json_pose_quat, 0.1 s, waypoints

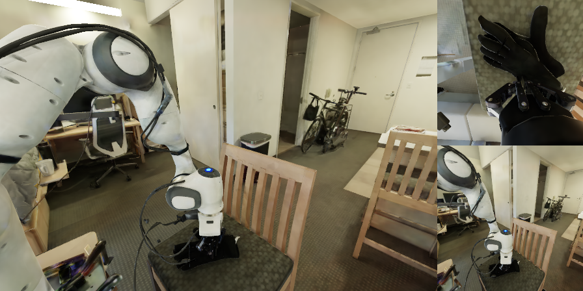R 447 -15 52, -2 1 -100, 100 9 -1, 10. Camera 162 -405 658, 61 71 -34, 75 -66 -3
{"arm": {"position": [0.447, -0.015, 0.052], "rotation": [0.011, -0.675, -0.737, 0.000], "gripper": 0.010}}

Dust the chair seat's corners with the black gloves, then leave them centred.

{"arm": {"position": [0.449, -0.025, 0.080], "rotation": [0.002, -0.667, -0.745, 0.001], "gripper": 0.051}}
